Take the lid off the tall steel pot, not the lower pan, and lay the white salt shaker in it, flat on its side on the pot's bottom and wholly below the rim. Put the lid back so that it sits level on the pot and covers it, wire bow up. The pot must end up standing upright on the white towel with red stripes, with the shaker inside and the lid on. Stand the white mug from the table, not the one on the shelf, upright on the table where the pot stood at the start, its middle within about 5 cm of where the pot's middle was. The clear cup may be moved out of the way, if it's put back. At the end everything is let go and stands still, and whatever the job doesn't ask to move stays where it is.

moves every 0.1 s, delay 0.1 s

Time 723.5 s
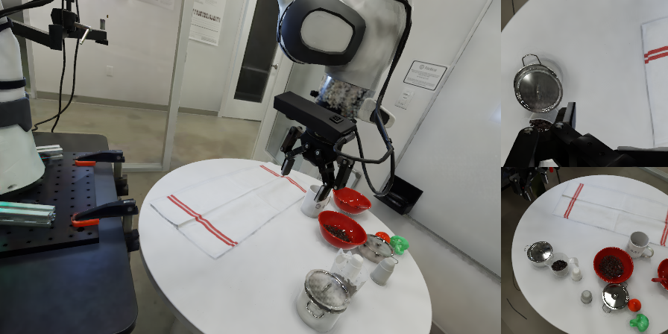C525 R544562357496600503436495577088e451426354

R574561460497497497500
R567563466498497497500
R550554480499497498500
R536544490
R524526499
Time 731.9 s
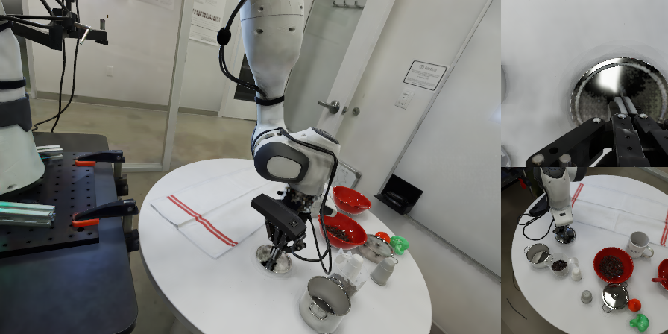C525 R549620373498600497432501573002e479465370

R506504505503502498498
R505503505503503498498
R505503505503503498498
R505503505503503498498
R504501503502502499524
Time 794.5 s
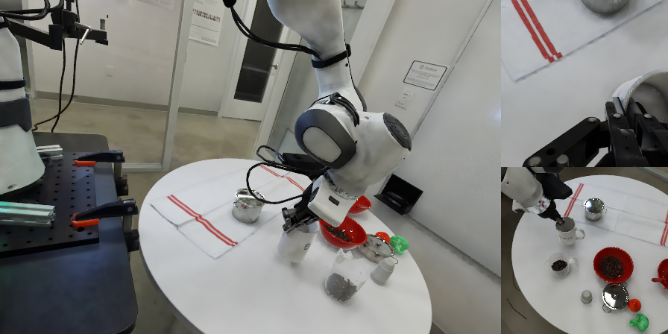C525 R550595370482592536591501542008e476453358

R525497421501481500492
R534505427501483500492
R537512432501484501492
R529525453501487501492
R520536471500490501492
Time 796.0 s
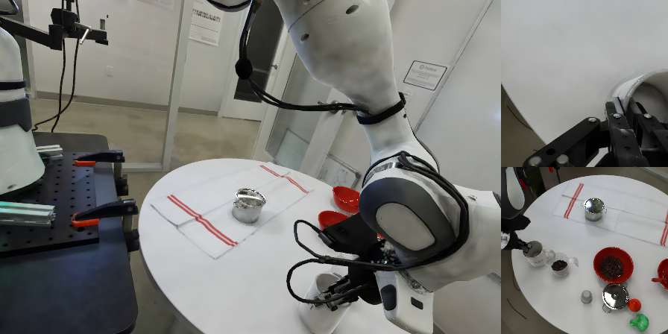C525 R563605333474591531578501563008e486475342

R496502502501498500533
R497500502501499500533
R497500502501499500532
R497500501500499501522
R497500500500499501512
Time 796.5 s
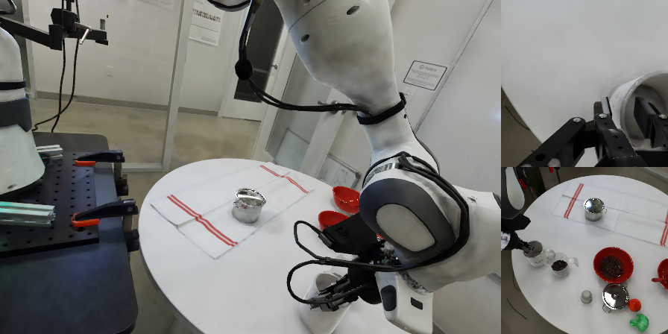C525 R563606334474591532577500564034e486475341

R497500500
R498500499
R498501499
R498501499
hold
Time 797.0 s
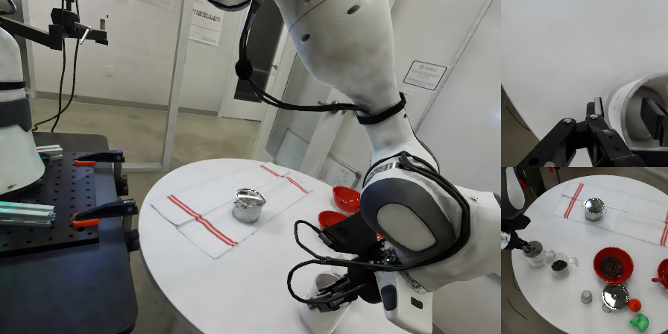C525 R562605334473591531577500564042e486475341

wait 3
R499493501
R499486500
R499465500500501500540
R499445501500501500540
R498429500500501500540
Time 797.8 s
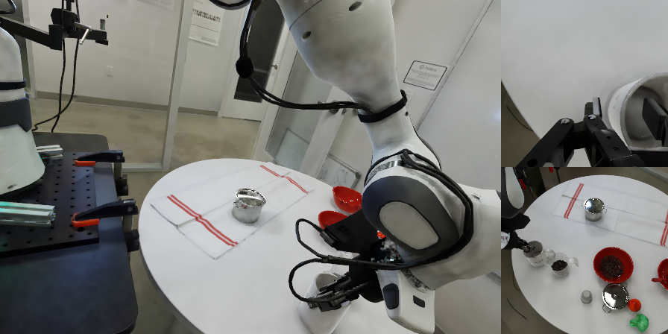C525 R563603334473591532576500565050e485473341

R495421500499502500533
R491433500499502501523
R488449502498502501513
R487472503498502501500
R487488503498502501500
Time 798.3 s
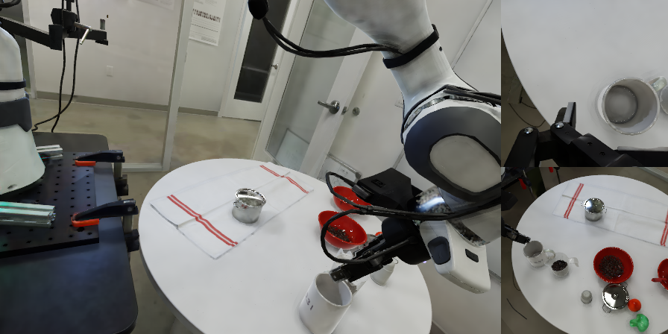C525 R565580333474591532575498566087e481461341

R488496502498502502500
R490497501498502502500
R492496501498502501500
R493495501498502501500
R494495501
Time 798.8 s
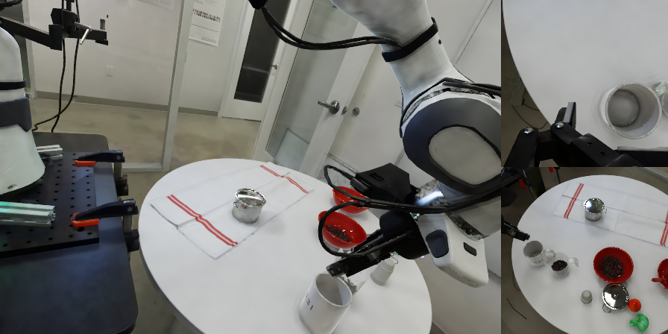C525 R563579333473591532576500565087e480459341

R496495502
R498496501
hold
hold
R502502499
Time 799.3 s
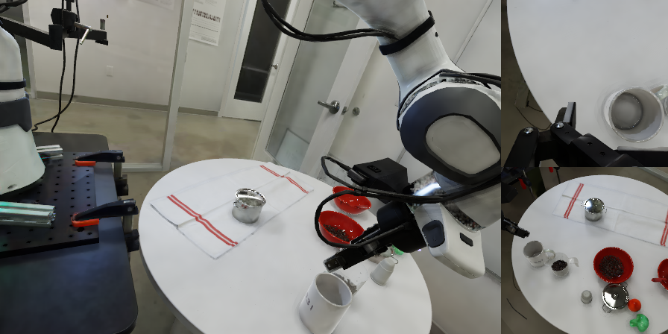C525 R561577334472591531576501564087e479457343

R503503499
R503503500
R503502500
R503502500
R502502501
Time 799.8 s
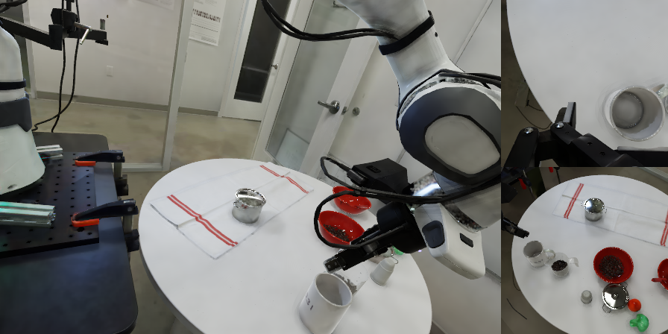C525 R562577333473591531577501564087e479457343

R502502501
R502502501
R502502501
R502502501
R502502501
R502502501
R502501500
R502501500
R502500500
R502500500
R502500500
hold
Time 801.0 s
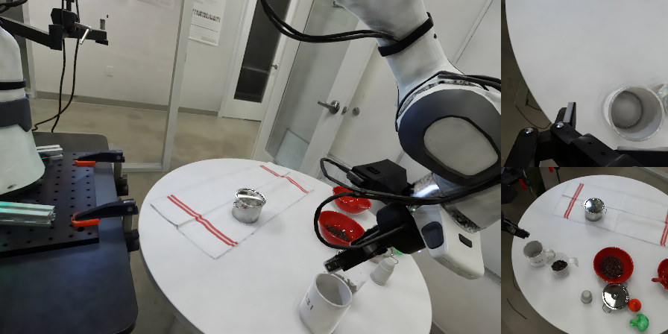C525 R562578334473591531577501564087e479457343

done
